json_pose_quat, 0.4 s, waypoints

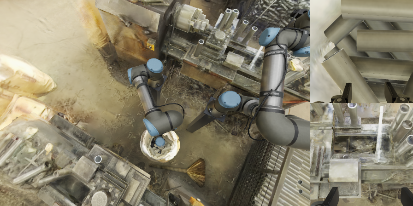R 370 -339 1333, 46 -1 -89, -1 -100 1, 88. L -440 -30 521, -2 -9 -100, 98 20 -4, 50. Camera -538 -6 2007, 30 16 -94, 47 -88 0
{"right": {"position": [0.370, -0.339, 1.333], "rotation": [0.004, 0.971, -0.005, 0.239], "gripper": 0.088}, "left": {"position": [-0.440, -0.030, 0.521], "rotation": [0.020, 0.632, 0.774, -0.041], "gripper": 0.050}}

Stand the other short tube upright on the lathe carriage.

{"left": {"position": [-0.437, -0.012, 0.517], "rotation": [0.033, 0.795, 0.605, 0.004]}}
